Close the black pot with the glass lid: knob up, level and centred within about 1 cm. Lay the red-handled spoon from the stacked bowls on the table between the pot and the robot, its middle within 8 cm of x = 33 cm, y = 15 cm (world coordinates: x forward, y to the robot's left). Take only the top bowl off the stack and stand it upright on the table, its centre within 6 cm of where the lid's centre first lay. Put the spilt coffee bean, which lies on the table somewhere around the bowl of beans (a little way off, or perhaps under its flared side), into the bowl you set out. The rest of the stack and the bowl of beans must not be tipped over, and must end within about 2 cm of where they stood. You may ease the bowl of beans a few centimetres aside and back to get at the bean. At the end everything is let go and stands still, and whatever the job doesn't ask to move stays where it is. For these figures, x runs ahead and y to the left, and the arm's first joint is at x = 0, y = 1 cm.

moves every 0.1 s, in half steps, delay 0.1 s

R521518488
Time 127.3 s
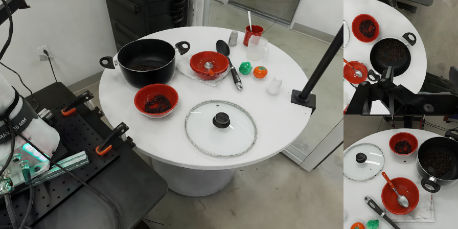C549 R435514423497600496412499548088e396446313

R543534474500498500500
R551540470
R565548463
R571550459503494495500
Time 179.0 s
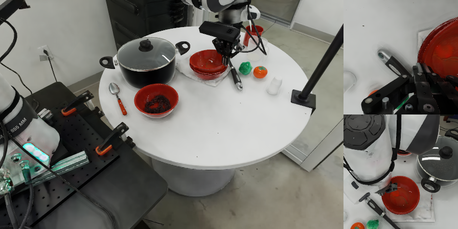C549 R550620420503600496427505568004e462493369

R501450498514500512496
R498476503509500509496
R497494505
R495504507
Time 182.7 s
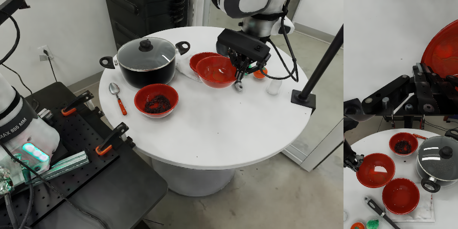C549 R554612385493600503427493568004e466480349

R486504406
R486502424
R485502418
R486502416
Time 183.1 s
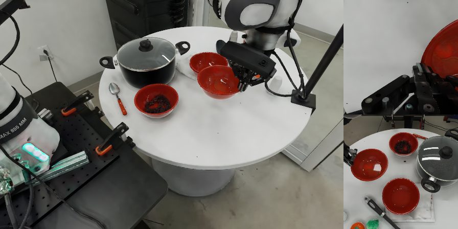C549 R554615373493600504427493568004e467479345

R486504406499500494496
R486500424
R485504421
R485508421
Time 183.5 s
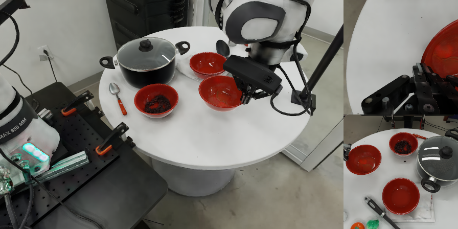C549 R554617362493600503427493568004e468478341

R486512416
R487510429
R488522445
R489530463
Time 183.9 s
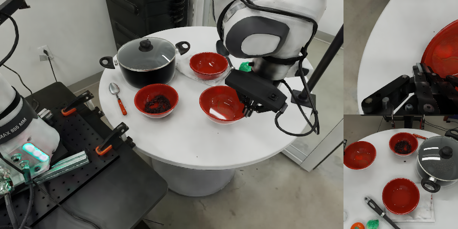C549 R554620351493600503428493569004e470478338

R490538476
R491540481
R492536484
R495530487
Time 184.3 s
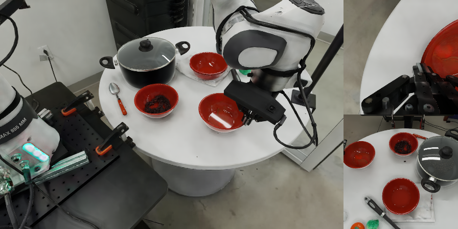C549 R553625347493600503427493569004e471480337

R497524490
R499520494
R500518497
R501520498
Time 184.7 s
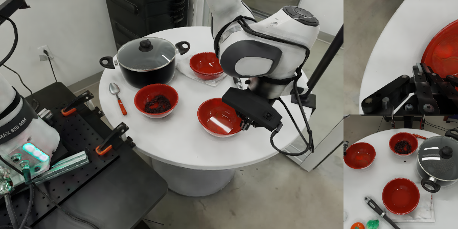C549 R553629346493600503427493569004e473482337

R503516500
R504512498
R506506499
R506504499
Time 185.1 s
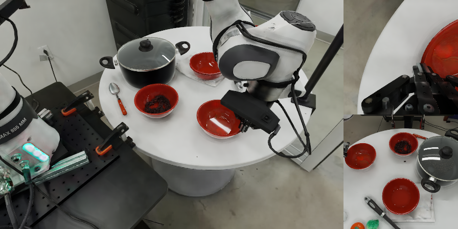C549 R552630346493600503427493568004e473483337

R506504499
R506504499
R501504498
hold
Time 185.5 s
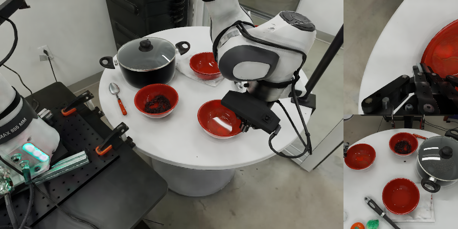C549 R553631346495600503427494568004e473484336

R497502498
R496502499
R494502498
R494500498
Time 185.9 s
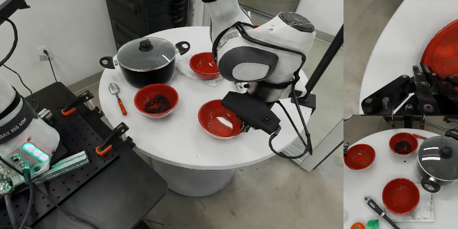C549 R554631346496600503427494568004e474484336

R494500498500500500520
R494500498500500500520
R493500500500500500520
R494498501500500500511
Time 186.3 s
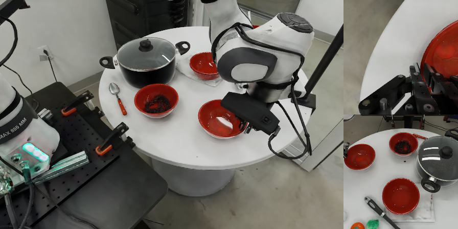C549 R553631345496600503427495568018e474484336

R497496500
R500494500
R500494500
R500494500
R500494500
R500494500
R500494500
R500496500
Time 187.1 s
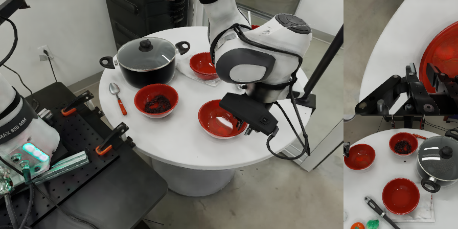C549 R553631345496600503427495568025e473483336

R487468508502498501500
R477440515500496503500
R451442534503484507500
R426452548504472512500
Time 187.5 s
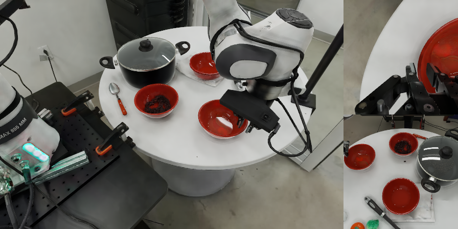C549 R553628347497600504427495568025e472481336

R420470551502468514500
R412484551501466513500
R412492548499466512500
R409496548499464512500
